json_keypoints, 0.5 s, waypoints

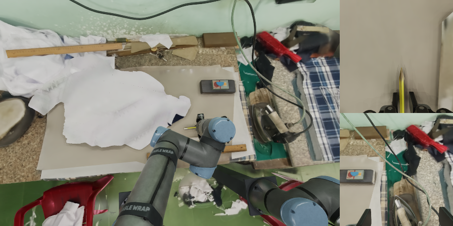R 370 -378 420, 48 -2 -87, -3 -100 0, 88. L 352 -23 18, 12 -1 -99, -99 0 -12, 19. Camera 291 159 748, 20 -6 -98, -9 -100 4
{"right": {"points": [312.2, -375.9, 524.7, 372.2, -324.4, 419.6, 368.4, -431.9, 419.8]}, "left": {"points": [337.9, -21.7, 137.1, 333.2, -22.7, 15.7, 371.4, -22.6, 20.3]}}

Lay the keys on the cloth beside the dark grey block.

{"left": {"points": [400.9, -1.0, 239.6, 394.1, 2.0, 118.3, 433.0, -2.0, 122.3]}}
